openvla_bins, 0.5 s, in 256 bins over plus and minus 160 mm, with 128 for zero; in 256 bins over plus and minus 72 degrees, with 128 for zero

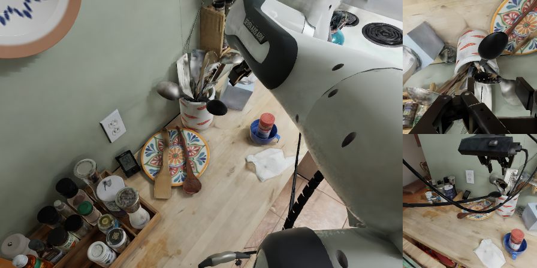R 111 -163 734, -28 28 92, -74 54 -40, 54. Camera 866, 0 -59 -81

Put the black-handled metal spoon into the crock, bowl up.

128 128 128 128 128 128 158
